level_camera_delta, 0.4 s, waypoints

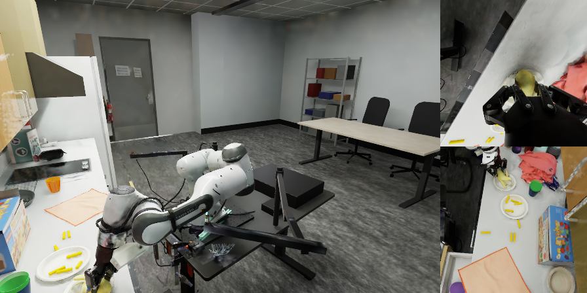R -392 682 634, -27 95 -15, -38 -25 -89, 41. Camera 716, 0 30 95, 100 0 0

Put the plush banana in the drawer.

R513459506500499500460
